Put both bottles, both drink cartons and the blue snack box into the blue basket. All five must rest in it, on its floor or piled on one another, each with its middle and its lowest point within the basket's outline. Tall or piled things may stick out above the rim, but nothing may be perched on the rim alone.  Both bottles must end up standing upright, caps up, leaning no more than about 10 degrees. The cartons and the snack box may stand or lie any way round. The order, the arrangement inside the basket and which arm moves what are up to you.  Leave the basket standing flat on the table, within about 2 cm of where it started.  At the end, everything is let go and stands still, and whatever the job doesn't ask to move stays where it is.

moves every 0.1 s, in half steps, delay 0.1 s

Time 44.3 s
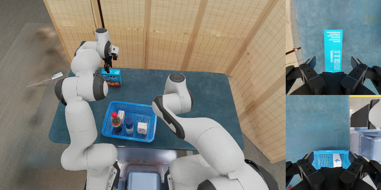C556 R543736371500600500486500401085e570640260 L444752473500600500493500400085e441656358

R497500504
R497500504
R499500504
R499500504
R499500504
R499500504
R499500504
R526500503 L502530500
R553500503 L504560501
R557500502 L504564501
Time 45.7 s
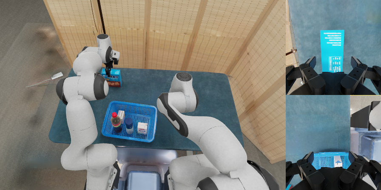C556 R548736372497600499486499401085e570640259 L445766473500600500492500400085e441659361

R516500493503500495500 L500548508
R513498495503500495500 L500530508
R511498498 L500516508500498502460
R506498499 L500508508500498502460
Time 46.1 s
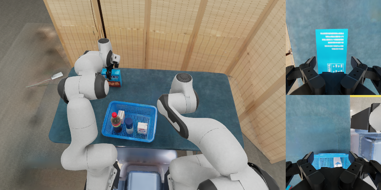C556 R549736371499600500487500401085e571641258 L445771473500600500492500400082e440661363

L500506508500498502460
L500506508500498500460
L500506508500498500460
L500506508500498500460
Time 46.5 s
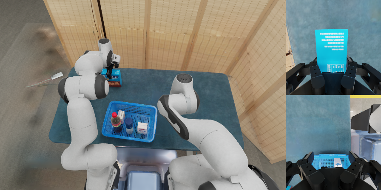C556 R550736371500600501486501401085e571641257 L445771473500600500491500400048e440661363

L501508506500498500460
L499508504498498500460
L499508504498498500460
L499508504498498500460
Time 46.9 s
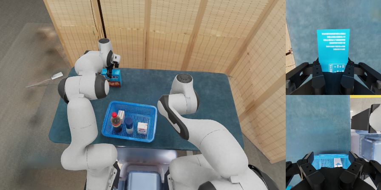C556 R550736371500600501486501401085e571641257 L445771473500600500493500400044e441661363

L499508504
L500508502
L500508502
L500508502
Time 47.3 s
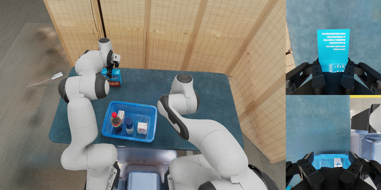C556 R550736371500600501486501401085e571641257 L445771474500600500493500400044e441662363

L500492500
L500478500
L500464500
L500452500
L500444500
L501442496
L502442492
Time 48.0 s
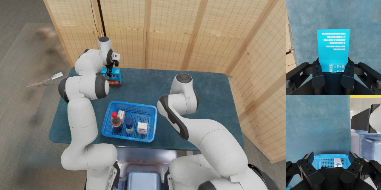C556 R550736371500600501486500401085e570641257 L445769475500600500494500400044e441662364

L502444488
L503444486
L503442484
L503442484
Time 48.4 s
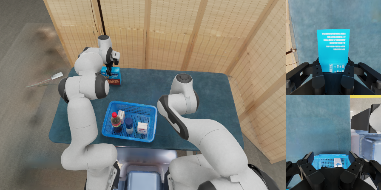C556 R550736371500600501486501401085e570641258 L444766476499600500494500400044e441662363

L506448483
L506454483
L506460483
L506462483
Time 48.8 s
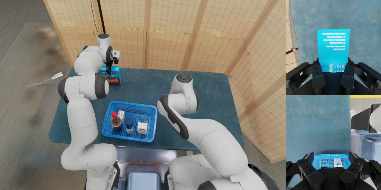C556 R550736372500600501486501401085e570641258 L444764476499600500494500400044e441661363

L506462483
L506462483
L505466485
L505474487
